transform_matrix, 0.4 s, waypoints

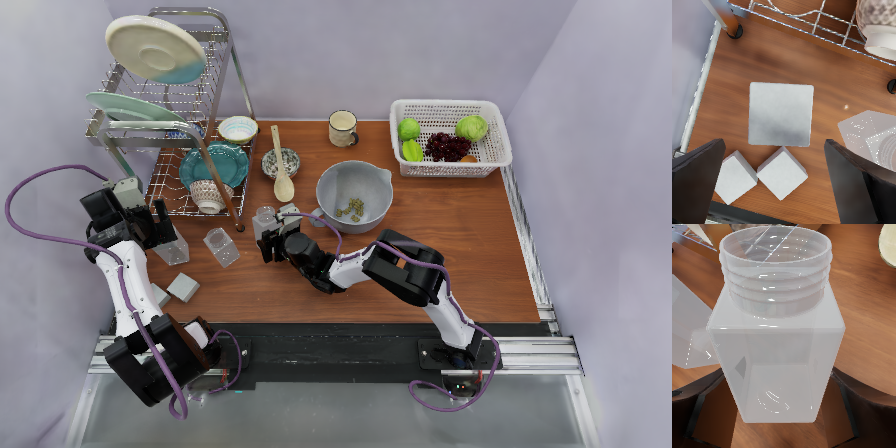R 296 179 62, 71 66 -24, 60 -75 -27, 57. L 247 440 162, 62 20 -76, 32 -95 1, 79. Camera -160 5 965, 48 -1 -88, 0 -100 1
right matrix: 0.360 0.600 0.714 0.296 -0.047 -0.753 0.656 0.179 0.932 -0.270 -0.243 0.062; gripper: 0.057
left matrix: 0.718 0.323 0.617 0.247 0.255 -0.946 0.199 0.440 0.648 0.014 -0.761 0.162; gripper: 0.079

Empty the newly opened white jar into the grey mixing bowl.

right matrix: -0.014 0.627 0.779 0.307 -0.066 -0.778 0.625 0.184 0.998 -0.043 0.052 0.066; gripper: 0.015
left matrix: 0.680 0.277 0.678 0.261 0.196 -0.961 0.196 0.442 0.706 0.000 -0.708 0.171; gripper: 0.080
